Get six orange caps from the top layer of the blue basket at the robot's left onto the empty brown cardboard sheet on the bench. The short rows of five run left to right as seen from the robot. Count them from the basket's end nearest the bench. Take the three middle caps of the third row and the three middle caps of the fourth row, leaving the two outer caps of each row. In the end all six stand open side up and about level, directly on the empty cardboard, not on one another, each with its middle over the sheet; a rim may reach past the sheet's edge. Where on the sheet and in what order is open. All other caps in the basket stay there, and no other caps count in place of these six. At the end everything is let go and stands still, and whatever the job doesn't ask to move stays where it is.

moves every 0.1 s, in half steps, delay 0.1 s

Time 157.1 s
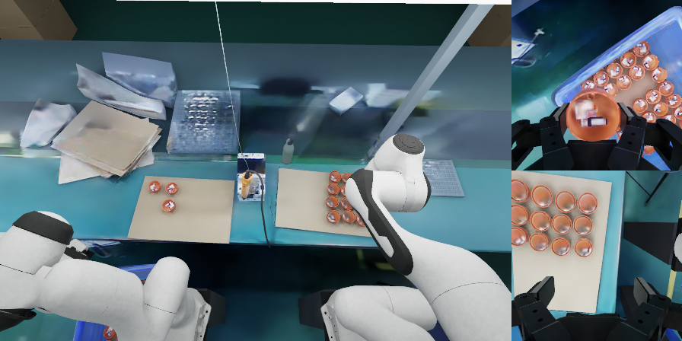C562 R580715334498600497498497400085e578627218 L324787291500600500585501448051e385633269

L573368588500532500490
L585378595500532500490
L589404584500528500490
L587428572500522500490
L586446560500518500490
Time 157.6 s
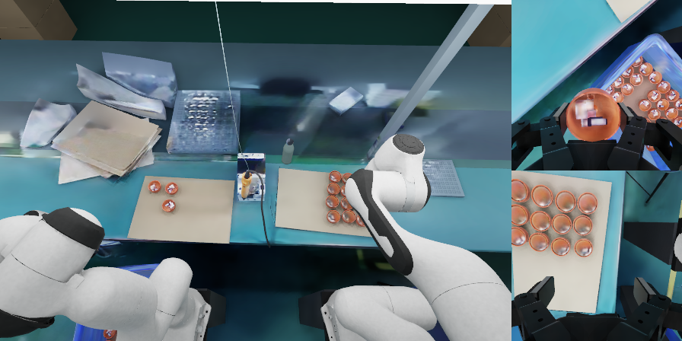C562 R580715334498600497498497400085e578627218 L333767310499600500573501432051e403624267

L570466538500510498490
L571472540500508498490
L575476544500508498490
L581474555500510498490
L573478546500506498490
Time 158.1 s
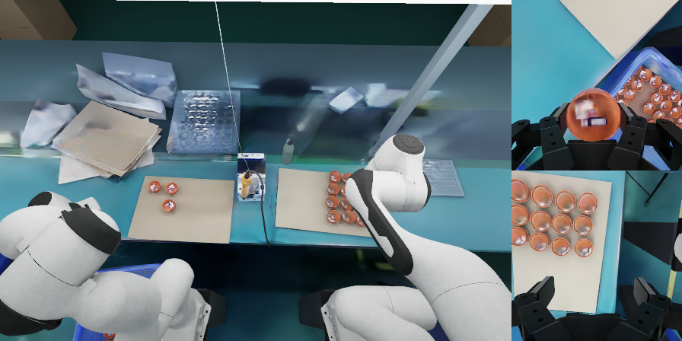C562 R580715334498600497498497400085e578627218 L342762321499600500565500424051e410622268

L576480548500506500490
L576482550500506500490
L581486555500508498490
L571488542500506498490
L569492545500506498490
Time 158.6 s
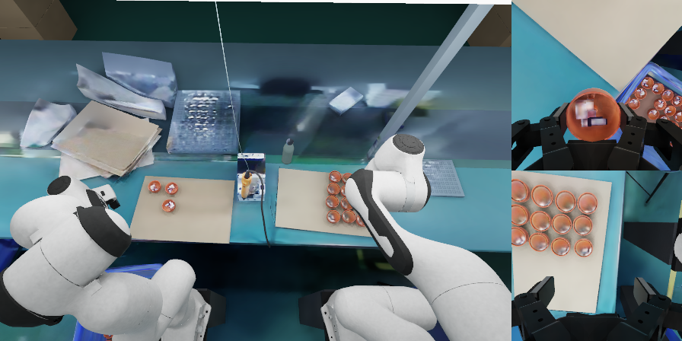C562 R580715334498600497498497400085e578627218 L353761333499600500559501419051e413622269

L570498548500506498490
L575502556500506498490
L563504545
L563520547500504498490
L560536548500506498490
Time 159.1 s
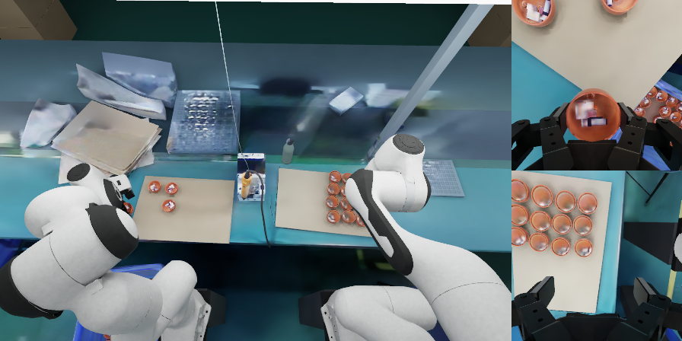C562 R580715334498600497498497400085e578627218 L364760344499600501554501416051e414622272

L560550554498508498490
L549548545
L542560538
L531566530
L526568523500500498490
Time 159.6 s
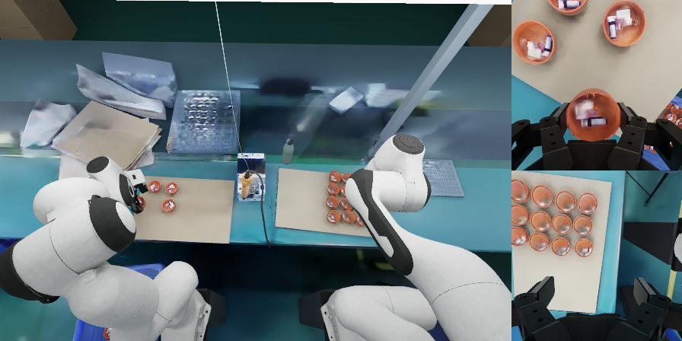C562 R580715334498600497498497400085e578627218 L371767352499600500549500413051e410625278

L523564517
L518556516
L513538508
L509532505
L508526501
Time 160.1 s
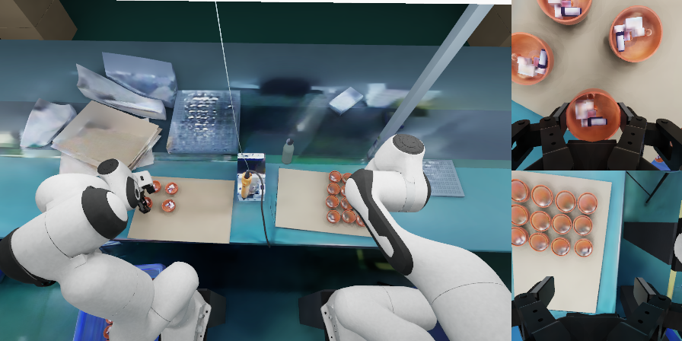C562 R580715334498600497498497400085e578627218 L374776355501600500548499412051e404629284

L506524499
L508526499
L508526499
L508528499
L508524499
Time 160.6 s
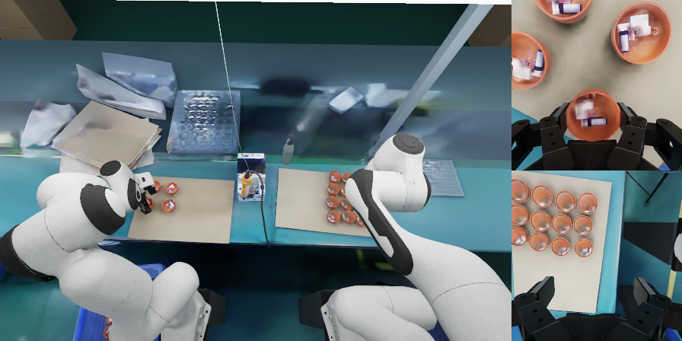C562 R580715334498600497498497400085e578627218 L374780355500600500548500412051e402630286

L508518499
L508512499
L508508499
L508506499
L508506497
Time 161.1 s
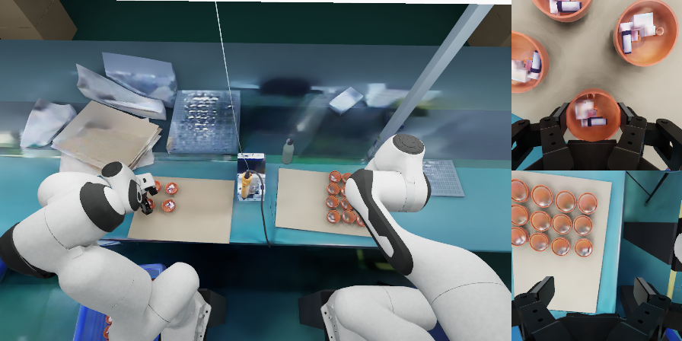C562 R580715334498600497498497400085e578627218 L374781355500600500549500413051e401631287

L505504495
L503502495
L503502493
L503502493
L503502493
L502500498500500500521
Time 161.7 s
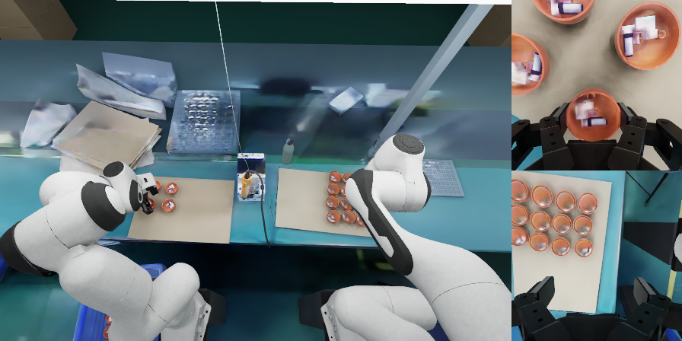C562 R580715334498600497498497400085e578627218 L375782355500600500549500413051e401631288

L500500500500500500521
L500482498500500500521
L498464498500500500514
L490428487
L480392477
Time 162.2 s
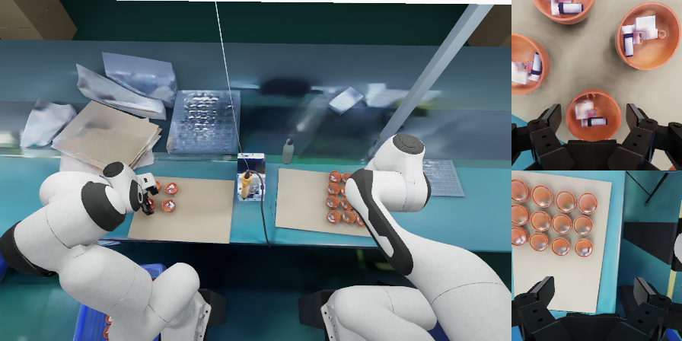C562 R580715334498600497498497400085e578627218 L374781356499600500550500413072e402630286

L455372444500498500500
L434366411
L449400414
L456432409500498498500
L468458416
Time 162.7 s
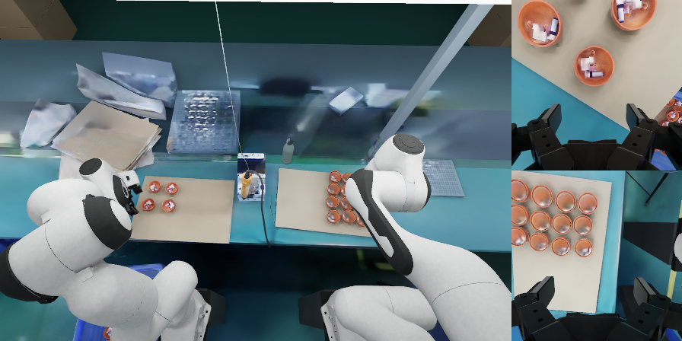C562 R580715334498600497498497400085e578627218 L363763347498600501552502414072e410624275

L464472416499498496500
L470478430
L463480429
L463482425499498496500
L456482418
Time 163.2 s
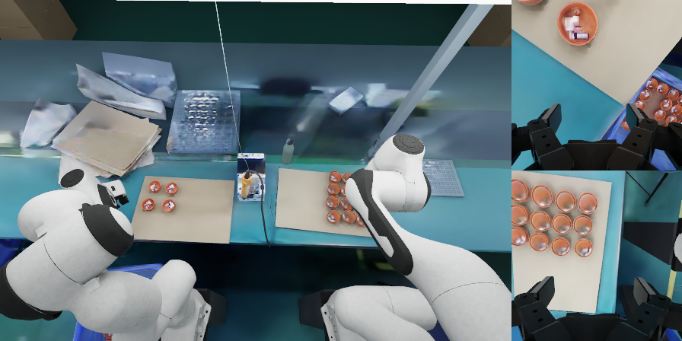C562 R580715334498600497498497400085e578627218 L354762335497600500553501416072e413622270

L466484430
L465488428501498496500
L465492426
L460496421503498495500
L468496434
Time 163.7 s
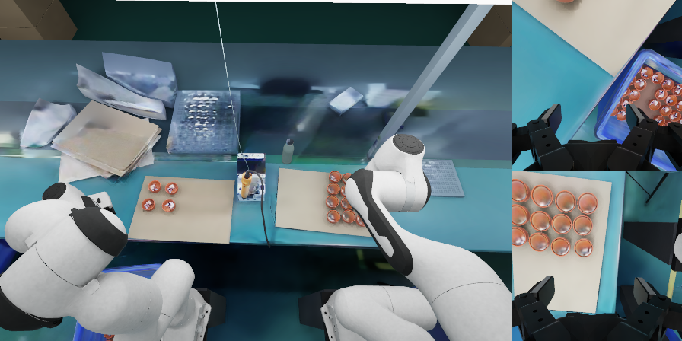C562 R580715334498600497498497400085e578627218 L345763322498600498556500417072e411622268

L468504434504498497500
L468514434504498497500
L463522429504498497500
L469522440
L469534440503498495500
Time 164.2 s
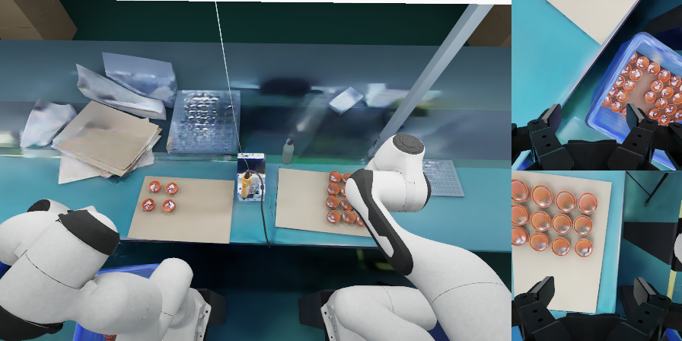C562 R580715334498600497498497400085e578627218 L338765309498600499558500419072e408622266

L469544440
L466554434504498497500
L474548445
L477554443502498498500
L480560444
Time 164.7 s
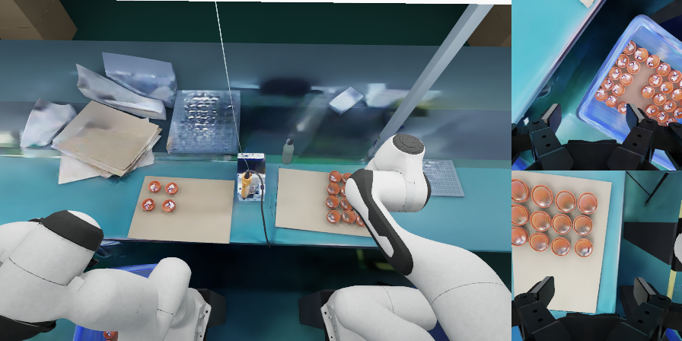C562 R580715334498600497498497400085e578627218 L332773299499600500561501421072e400625266

L479566438502500498500
L482556448
L486560445500500498500e445530510
L486564445e441534511
L486570443500500498500
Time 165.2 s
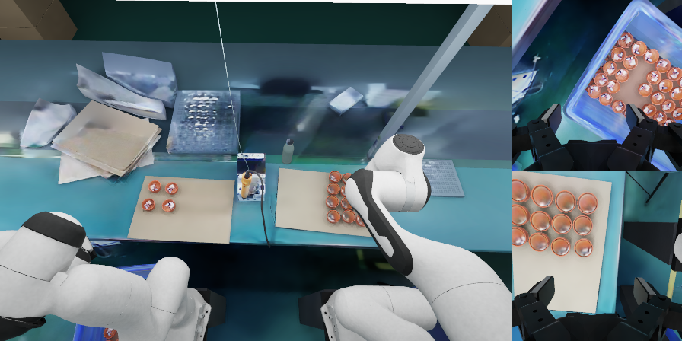C562 R580715334498600497498497400085e578627218 L330784288499600499563500423072e390629267

L490560459
L494566458502498498500
L494568456504496497500
L492574447504496499500
L491562453
